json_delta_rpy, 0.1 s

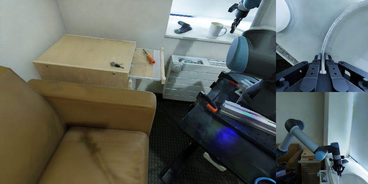R 355 -642 94, 0 -19 -98, 0 -98 19, 7. Camera 121 629 469, 47 -51 -72, -69 -72 6

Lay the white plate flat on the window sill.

{"arm": {"position": {"x": 0.0, "y": 0.4, "z": -2.2}, "grip": 0.00}}
